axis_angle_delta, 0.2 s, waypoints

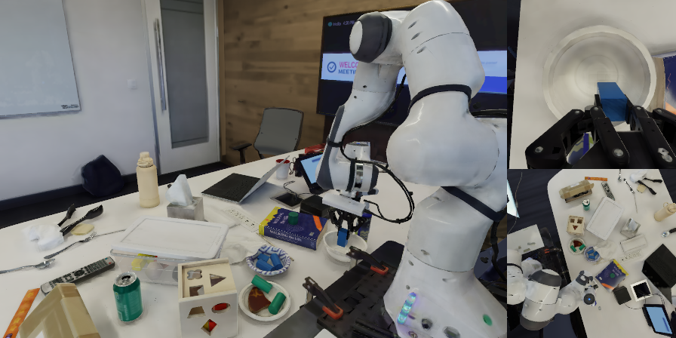R 350 -313 80, 1 -1 -100, 98 18 1, 30. Camera -98 565 661, 69 -64 -34, -67 -74 2

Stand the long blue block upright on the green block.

position: 3.0 1.1 5.2; rotation: 0.43 0.69 -0.58 1.0; gripper: 0.0
